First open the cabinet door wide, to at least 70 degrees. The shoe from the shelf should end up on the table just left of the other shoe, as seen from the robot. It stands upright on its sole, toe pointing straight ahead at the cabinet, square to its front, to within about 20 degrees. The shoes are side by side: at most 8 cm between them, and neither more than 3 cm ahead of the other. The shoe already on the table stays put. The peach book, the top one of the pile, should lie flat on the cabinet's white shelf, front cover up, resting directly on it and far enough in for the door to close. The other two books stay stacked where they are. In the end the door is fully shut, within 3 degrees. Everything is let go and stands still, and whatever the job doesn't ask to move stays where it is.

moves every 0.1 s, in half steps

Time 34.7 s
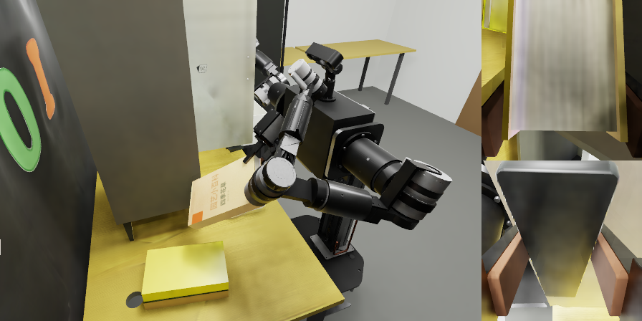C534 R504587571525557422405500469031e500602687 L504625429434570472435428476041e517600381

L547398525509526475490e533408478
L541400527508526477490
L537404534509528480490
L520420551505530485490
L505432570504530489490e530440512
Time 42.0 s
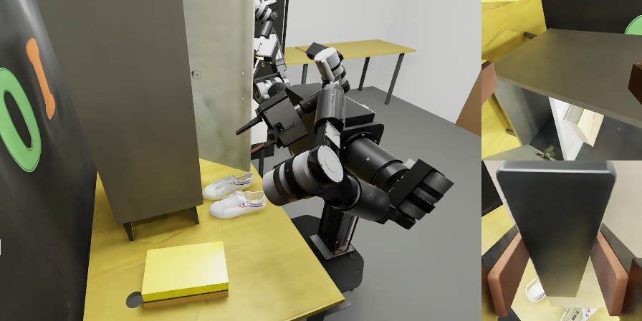C534 R503586511463557427411500545030e518545649 L499608430416554494446416497074e532580358

R458502413502536501500
R452502413502536501500
R445502420502536501500
R442502423502536501500
R436502427499536502500
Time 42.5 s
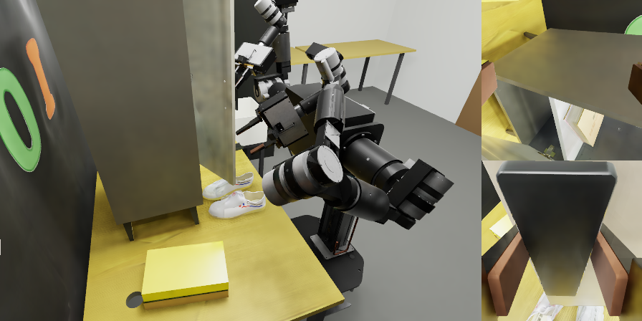C534 R488586489440557444431500573030e534530615 L499608430416554494446416497074e532580358

R431502430499534502500
R425502436502534501500
R421502441502536501500 Le492508506
R424502450500532500500 Le492510506
R426502457500530500500
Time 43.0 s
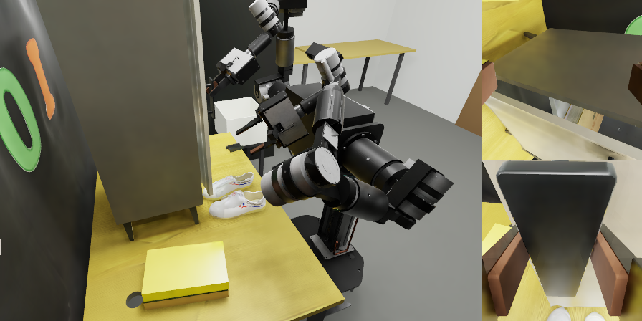C534 R471586475427557463455500589030e537530585 L499608430416554494446416496074e531581358

R447502471500522500500
R466502482500514500500
R480500491500508500500
R487500495e470506488
R494500498500502500526e473504497
